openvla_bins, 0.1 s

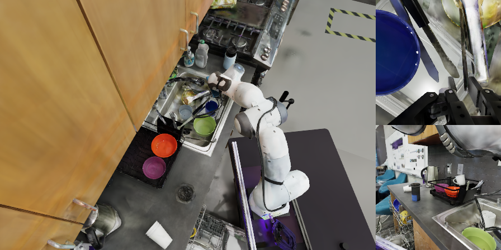R 164 -206 1614, -35 32 88, -29 -93 22, 23. Camera 1445, 0 -46 -89

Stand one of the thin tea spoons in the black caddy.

127 128 129 128 128 128 70
